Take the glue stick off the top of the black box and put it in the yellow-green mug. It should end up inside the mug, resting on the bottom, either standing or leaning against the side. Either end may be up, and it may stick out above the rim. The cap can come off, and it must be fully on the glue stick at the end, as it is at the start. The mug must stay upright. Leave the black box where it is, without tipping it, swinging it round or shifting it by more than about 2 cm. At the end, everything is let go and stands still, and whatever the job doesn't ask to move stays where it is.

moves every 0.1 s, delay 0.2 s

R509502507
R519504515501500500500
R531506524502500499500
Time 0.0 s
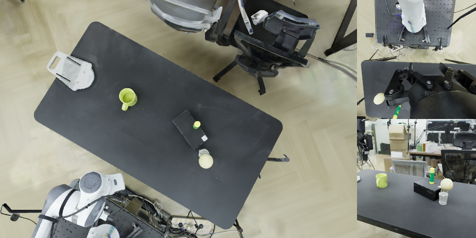C583 R424814208493597477411504546084e387718115

R540507531
R544507534502500500500
R546508536502499500500
R547508537
R547508537502499500500
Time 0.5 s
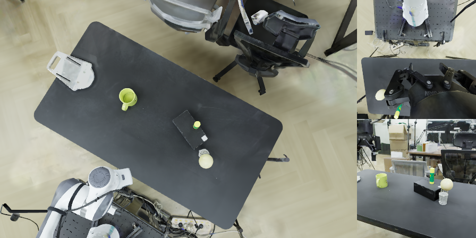C583 R434816216494598480412504548084e392715124

R538505530
R538505530502499499500
R540505531
R544506533503498499500
R537505527
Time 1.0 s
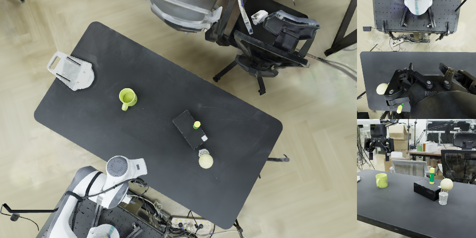C583 R445819225494598482412503548084e399712136

R539506528502498499500
R541506530502498499500
R544506534503499498500
R537505528502499499500
R539506529502499499500
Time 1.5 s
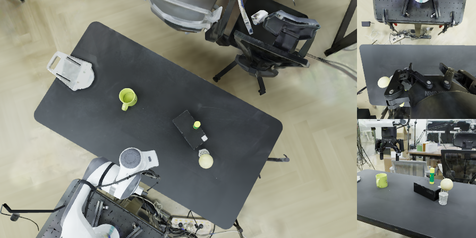C583 R457821234494599484412503548084e406712146

R541507530503498499500
R545507534503498498500
R538506528503498498500
R539506529503498498500
R541506530503498498500
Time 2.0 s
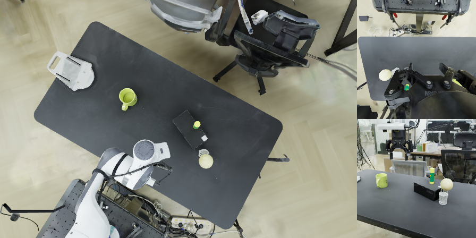C583 R470824244495599487412502548084e414714157

R545506533503498498500
R539505527502499499500
R540506529502499499500
R542507530503499499500
R545507534503498498500
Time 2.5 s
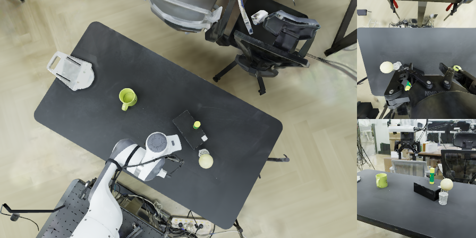C583 R481827253496599490413501548084e421718166

R538506528503498498500
R539506530503498499500
R541507531503498499500
R545506534504499499500
R538505529503499499500
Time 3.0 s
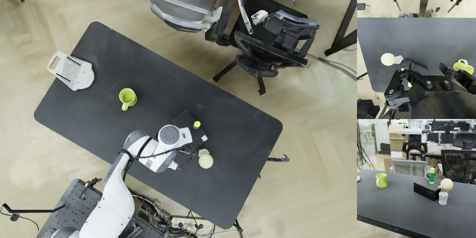C583 R492829261497600492412501548084e428722173

R538507530503499499500
R539507531503499500500
R542507534503499500500
R535506528
R534508527
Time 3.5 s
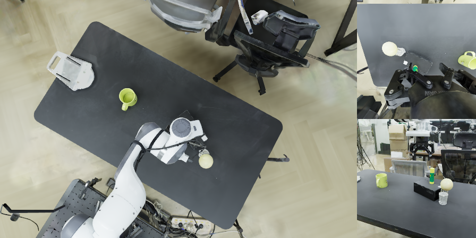C583 R505832271500600496413502548084e436731182

R532509526501498501500
R531509525
R529508523502499501500
R523506518
R519506515
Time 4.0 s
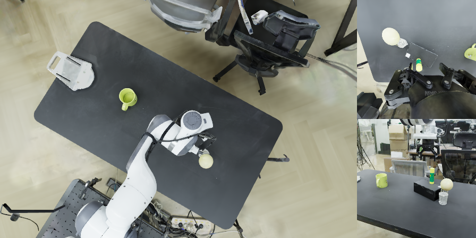C583 R516836280501600498412502548084e442740189

R514505512
R512504510
R510504508
R509504507501498502500
R509503507501498502500
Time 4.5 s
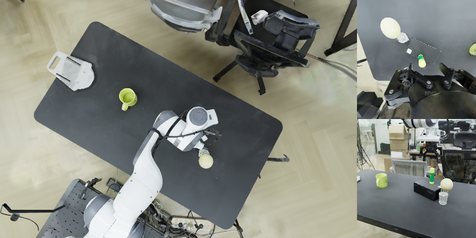C583 R521840283502600499413502549084e446746192

R509503506
R507502505
R505500504
R503498503
R502497502
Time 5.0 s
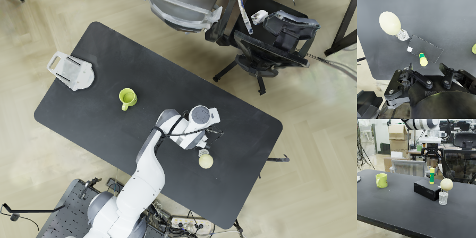C583 R523842285502600499412502548084e448749194

R502496501
R501496501
R502497500
R501499500
hold
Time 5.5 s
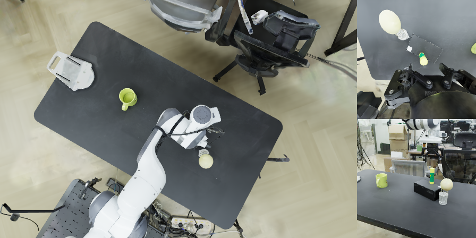C583 R523841286500600499412501547084e448751195

hold
hold
hold
hold
hold
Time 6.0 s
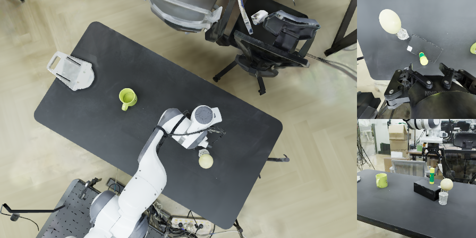C583 R524842286500600499412500547084e449751195

R500507501
R500515503
R501526504
R502532505
R503533507
R504524508
R504519508503500498500
R503514508503500498500
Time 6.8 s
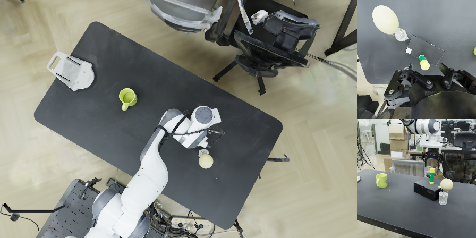C583 R523851285498600497412499547084e450755196

R503512508503500498500
R502512507502500498500
R502512506502500498500
R502509506502500498500
R502509507503500498500
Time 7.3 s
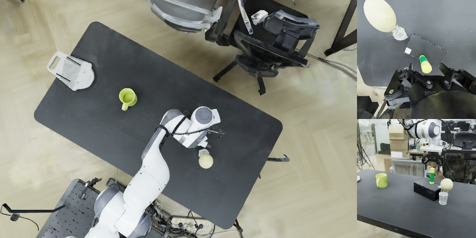C583 R523856285498600498412499547084e451757197

R502509507503500498500
R502510506502500498500
R502508505502500498460
R502506506502500498460
R502503506502500498460
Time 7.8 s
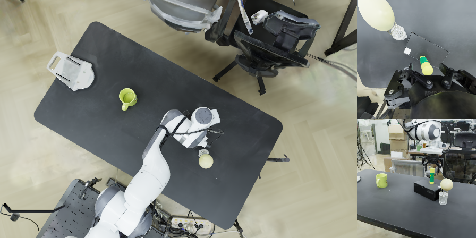C583 R524859286498600498412499547083e451758198

R502502506502500498465
R502501506502500498473
R502502506502500498482
R502502505502500498491
R501502503
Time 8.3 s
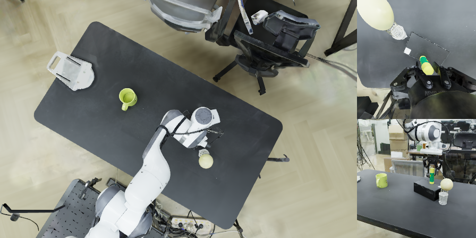C583 R524859286498600499412499547039e452759198

hold
hold
R499500498
R499500498
R499499498
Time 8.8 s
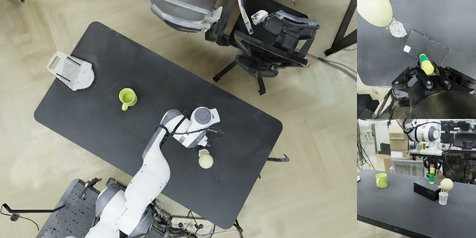C583 R524860287500600500412500547039e451759198

R499499498
R499499498
R499498498500501500462
R499498498500501500462
R499497498500501500464
R499497498500501500470
R499497499500501500470
R500498499500500500470
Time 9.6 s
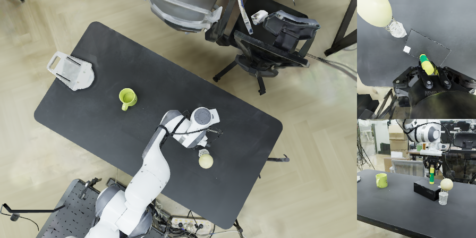C583 R524860287500600500412500547031e451759198

hold
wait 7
R500490500
R500480500
R492465504
R483454506
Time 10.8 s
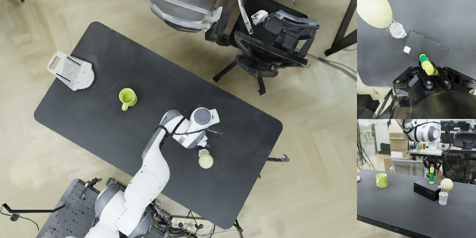C583 R524858287500600501412500547031e450757197

R467460510
R455471513
R447484515497501502490
R456493510497501502490
R458498509497501502490
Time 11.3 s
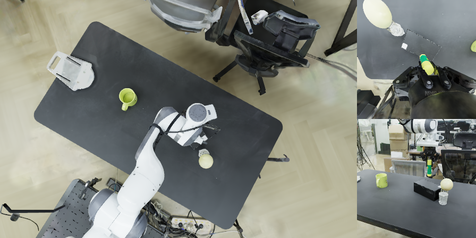C583 R518846292501600503412500547031e447752197

R459499508497501501490
R456499511
R463498509
R462498511
R461498513
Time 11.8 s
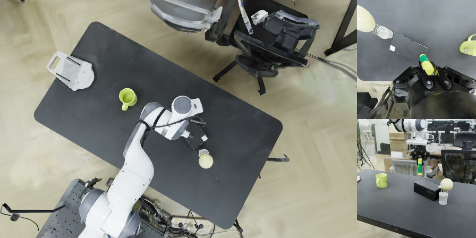C583 R501845298499600501412499547031e441748198

R458499515
R466499513
R465499514
R464499514
R460499516
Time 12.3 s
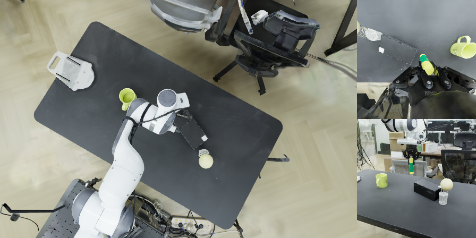C583 R487845304499600500412499547031e435747200

R467499514
R465498515
R464498516
R460499517
R467499514
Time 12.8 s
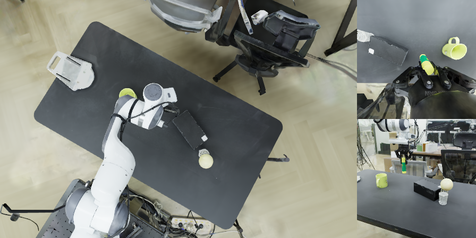C583 R473845309499600500412499547031e431746202

R466499515
R465499517
R461499519
R468499517
R467499519
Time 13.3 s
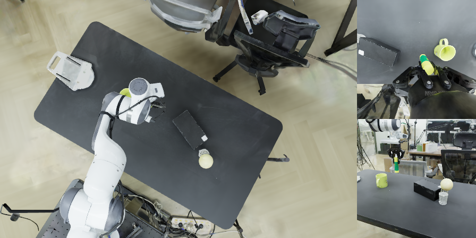C583 R459845315499600500412499547031e426746204

R466499521
R462500523
R469501521
R469504520
R473505519
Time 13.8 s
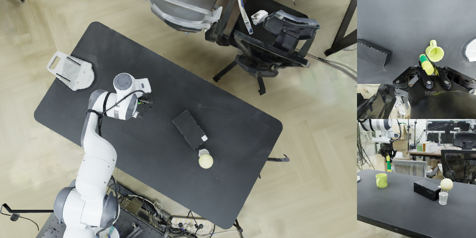C583 R446844320499600501412499547031e422746205

R475505518
R477505516
R482504514
R486507511
R490509509
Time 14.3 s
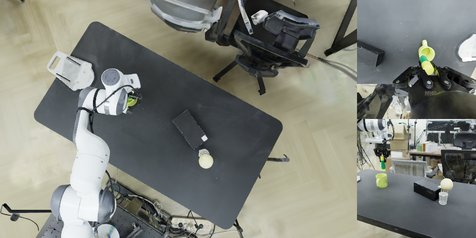C583 R435845325499600502412499547031e418749208

R493510507
R494510507
R494510507
R493510507
R493509507
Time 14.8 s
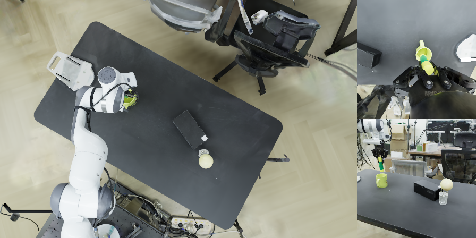C583 R432847327499600502412499547031e417751209

R495507506
R497505506
R499503505
R499503505
R499503505
